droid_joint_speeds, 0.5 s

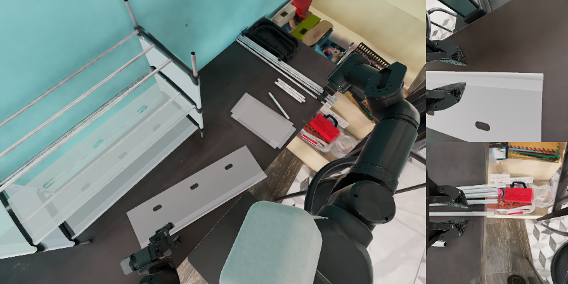R joints 91 -98 -49 -51 111 -35 -34, 219 -793 31, 6 -14 -99, 1 99 -14, 23. L joints -9 56 -44 -134 150 -42 70, 288 153 27, 5 -28 -96, 95 -27 12, 34. Camera 206 16 996, 24 -25 -94, -72 -69 0

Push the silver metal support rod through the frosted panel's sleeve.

[0.11, -0.06, 0.02, 0.09, -0.11, 0.08, 0.00, 0.77, 0.00, -0.01, -0.02, 0.03, -0.01, 0.01, -0.01, 0.64]
